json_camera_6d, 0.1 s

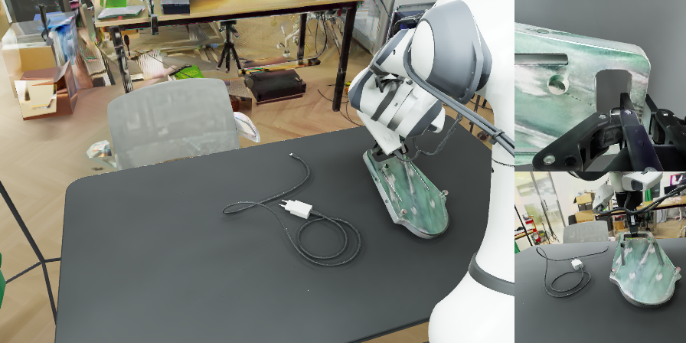R 341 -63 1140, -9 47 88, -43 -81 39, 15. Camera 822, 0 -76 -66
{"arm": {"position": [0.341, -0.063, 1.140], "rotation": [-0.896, 0.345, -0.279, -0.433, -0.815, 0.385], "gripper": 0.015}}

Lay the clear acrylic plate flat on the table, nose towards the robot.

{"arm": {"position": [0.381, -0.061, 1.191], "rotation": [-0.922, 0.361, -0.142, -0.380, -0.765, 0.521], "gripper": 0.000}}
